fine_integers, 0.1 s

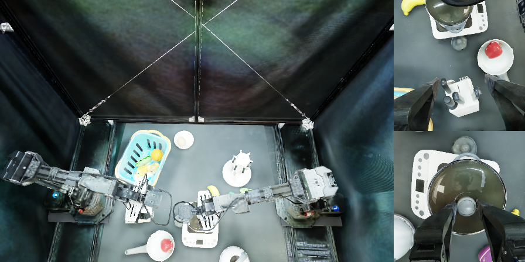R -71 -22 130, -4 28 -96, 99 16 1, 26. L -55 160 237, -9 -48 -87, -99 17 1, 62. Camera -233 3 1240, 44 0 -90, 1 -100 1
-7107,-2175,12978,-18879,-22163,-2820,2647,-5489,15984,23734,17528,-20664,4493,6155

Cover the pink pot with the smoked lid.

-7181,-2466,12439,-18954,-22240,-2632,1582,-5489,15984,23735,17526,-20682,4486,6278
